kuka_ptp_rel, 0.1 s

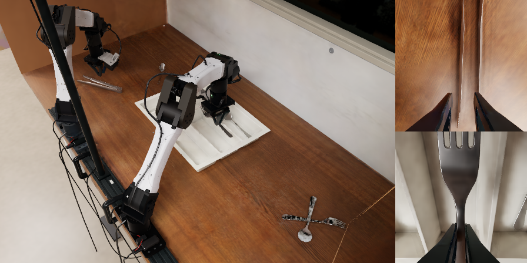R joints 23 136 128 -83 2 -65, 424 -80 92, -3 -4 -100, 100 -5 -2, 9. L joints 45 104 75 -59 0 108, 231 489 69, -1 0 -100, -88 -47 1, 23. Camera -195 -834 987, 41 59 -70, 81 -59 -1

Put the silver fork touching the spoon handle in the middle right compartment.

R: PTP_REL {A1 0.00, A2 0.14, A3 0.08, A4 -0.10, A5 -0.03, A6 0.01}
R: GRIP(4.8)
L: PTP_REL {A1 0.00, A2 0.05, A3 0.13, A4 -0.09, A5 0.00, A6 -0.01}
L: GRIP(22.5)
